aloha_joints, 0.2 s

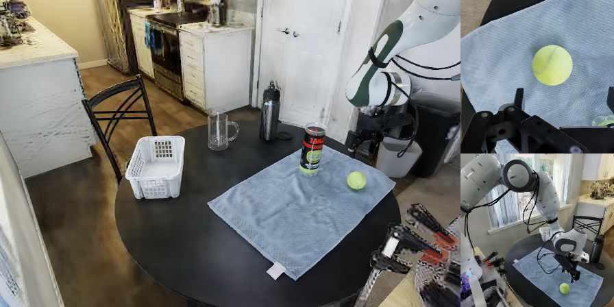R joints -26 53 -4 -107 8 153 -19, 493 -295 146, -9 4 -99, 26 97 2, 88. Camera 63 635 744, 67 -51 -55, -60 -80 1
[-0.453, 0.919, -0.069, -1.863, 0.135, 2.671, -0.337, 1.00]

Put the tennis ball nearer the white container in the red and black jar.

[-0.475, 0.994, -0.056, -1.809, 0.145, 2.686, -0.350, 1.00]
